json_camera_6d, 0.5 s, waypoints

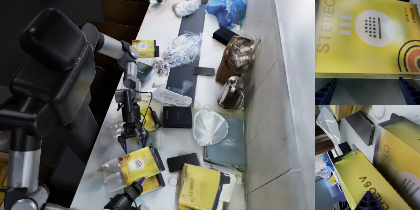R -65 345 1012, 53 -28 80, -50 65 57, 0. L -112 227 1088, 9 98 18, -90 16 -42, 89. Camera 1159, 0 -55 -84
{"right": {"position": [-0.065, 0.345, 1.012], "rotation": [0.683, 0.702, -0.202, -0.504, 0.653, 0.565], "gripper": 0.000}, "left": {"position": [-0.112, 0.227, 1.088], "rotation": [0.436, 0.123, -0.891, -0.895, 0.160, -0.416], "gripper": 0.089}}

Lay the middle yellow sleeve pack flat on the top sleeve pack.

{"right": {"position": [-0.067, 0.383, 0.992], "rotation": [0.660, 0.723, -0.205, -0.512, 0.632, 0.582], "gripper": 0.000}, "left": {"position": [-0.107, 0.268, 1.067], "rotation": [0.416, 0.132, -0.900, -0.907, 0.136, -0.400], "gripper": 0.090}}
